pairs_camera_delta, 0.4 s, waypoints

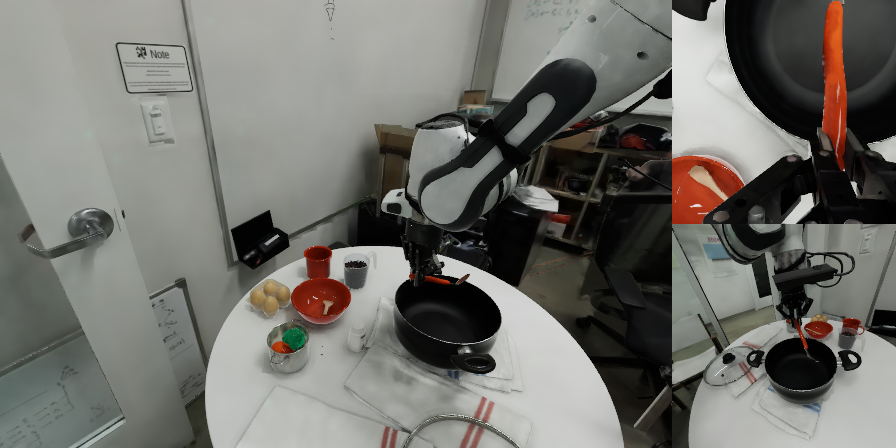R 179 122 725, 1 86 52, 37 48 -80, 14. Camera 631, 1 -89 -46

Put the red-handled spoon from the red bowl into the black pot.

position x=+21 y=+92 z=+41 rotation rx=-2.2 ry=+5.4 rz=-0.5 grip=-14
